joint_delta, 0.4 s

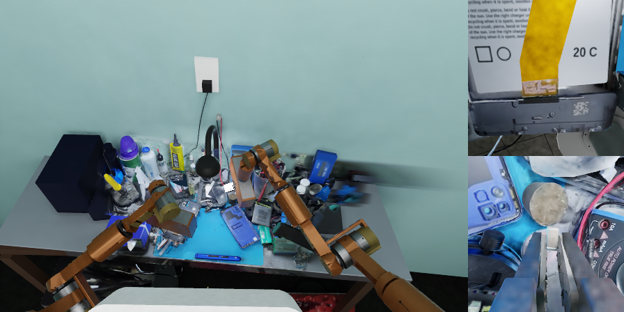R joints 166 -97 -102 -50 12 91 -72, 628 -49 76, 30 8 -95, 92 24 31, 5. L joints 35 98 -58 -86 -23 114 -40, 464 158 64, 9 -2 -100, -31 -95 0, 75. Camera -15 -23 960, 68 -1 -73, 1 -100 2

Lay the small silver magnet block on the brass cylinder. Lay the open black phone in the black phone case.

R500500505507496493495495 L490508467516533517367475
